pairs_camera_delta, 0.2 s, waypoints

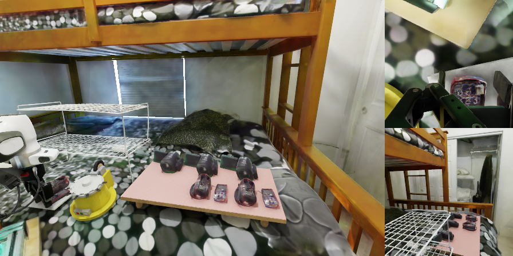R -563 283 721, 6 95 32, -90 -9 43, 64. Camera 509, -2 -95 -30

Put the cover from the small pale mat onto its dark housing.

position x=+4 y=+2 z=+3 rotation rx=+0.0 ry=+0.1 rz=-0.4 grip=-41
